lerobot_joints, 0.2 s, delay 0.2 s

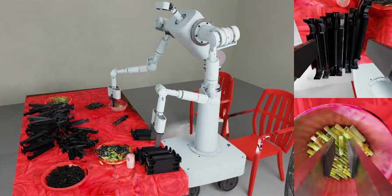R joints 153 -65 -76 -56 19 80 -46, 391 -609 37, 1 0 -100, 35 -94 0, 21. L joints -124 -104 105 -113 16 97 -1, 374 327 160, 14 -2 -99, -14 -99 0, 88. Camera 927 1671 964, -33 -88 -34, -94 35 0
{"right_j1.pos": 152.9, "right_j2.pos": -64.6, "right_j3.pos": -76.1, "right_j4.pos": -56.3, "right_j5.pos": 19.5, "right_j6.pos": 80.3, "right_j7.pos": -46.1, "right_grip.pos": 24, "left_j1.pos": -124.3, "left_j2.pos": -103.6, "left_j3.pos": 104.7, "left_j4.pos": -113.4, "left_j5.pos": 16.5, "left_j6.pos": 96.9, "left_j7.pos": -0.5, "left_grip.pos": 100}

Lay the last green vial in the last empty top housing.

{"right_j1.pos": 153.1, "right_j2.pos": -64.8, "right_j3.pos": -76.2, "right_j4.pos": -55.2, "right_j5.pos": 19.4, "right_j6.pos": 79.5, "right_j7.pos": -46.3, "right_grip.pos": 23, "left_j1.pos": -124.3, "left_j2.pos": -103.6, "left_j3.pos": 104.7, "left_j4.pos": -113.4, "left_j5.pos": 16.5, "left_j6.pos": 96.9, "left_j7.pos": -0.5, "left_grip.pos": 99}
